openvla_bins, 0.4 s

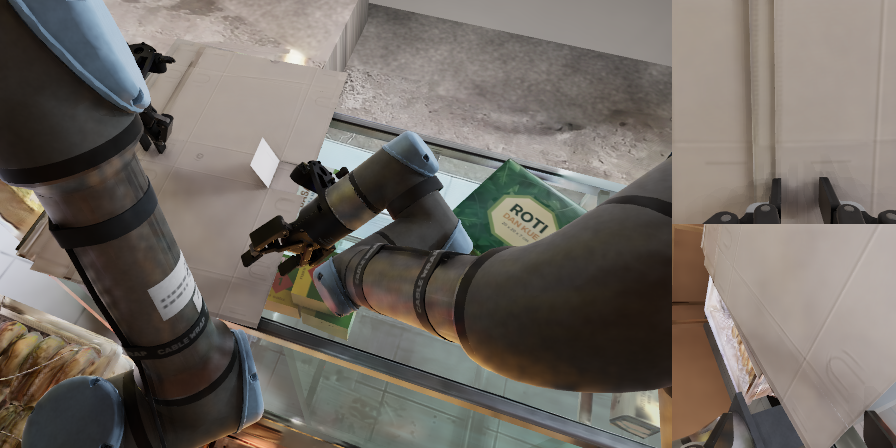R -121 71 829, -76 55 35, 55 25 80, 88. L -363 -157 1012, 6 52 85, 96 20 -19, 29. Camera 811, 0 -52 -86

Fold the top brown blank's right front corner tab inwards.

127 142 121 129 121 119 255 128 128 128 128 128 128 87
